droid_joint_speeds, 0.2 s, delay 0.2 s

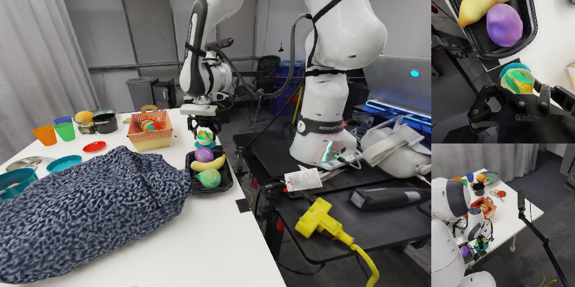R joints -17 20 -16 -149 33 167 52, 324 -261 38, 1 1 -100, 90 -44 1, 81. Camera 412 474 418, -16 -86 -48, -98 20 -3

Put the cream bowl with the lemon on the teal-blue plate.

[-0.01, 0.00, 0.00, 0.00, 0.00, 0.00, 0.00, 0.55]
